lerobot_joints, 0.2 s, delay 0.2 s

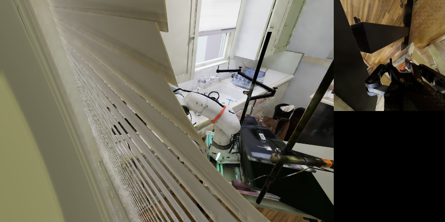R joints 13 60 -5 -149 44 179 55, 125 -73 -203, -50 -14 -85, 86 -5 -50, 49. Camera 178 866 938, 20 -81 -56, -97 -24 0
{"j1.pos": 13.3, "j2.pos": 60.1, "j3.pos": -4.9, "j4.pos": -148.8, "j5.pos": 44.2, "j6.pos": 179.0, "j7.pos": 55.4, "grip.pos": 56}

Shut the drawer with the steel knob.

{"j1.pos": 39.0, "j2.pos": 64.2, "j3.pos": -12.6, "j4.pos": -142.3, "j5.pos": 38.5, "j6.pos": 156.3, "j7.pos": 66.9, "grip.pos": 57}
